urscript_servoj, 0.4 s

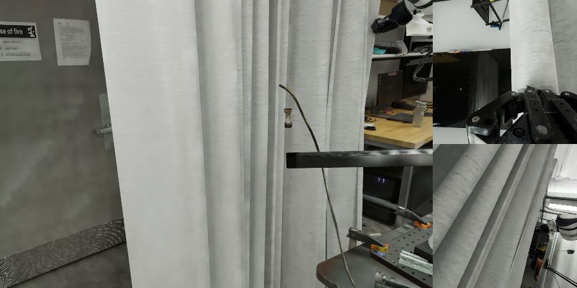R joints 26 -36 -51 -130 8 159 -41, 540 -286 578, 86 2 -51, -3 100 0, 6. Camera -302 865 548, 83 -47 -30, -50 -87 0
servoj([0.4470, -0.6333, -0.8843, -2.2702, 0.1341, 2.7796, -0.7088])
rq_move(239)

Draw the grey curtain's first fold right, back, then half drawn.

servoj([0.3928, -0.7719, -0.7302, -2.4279, 0.1132, 2.7704, -0.6909])
rq_move(255)
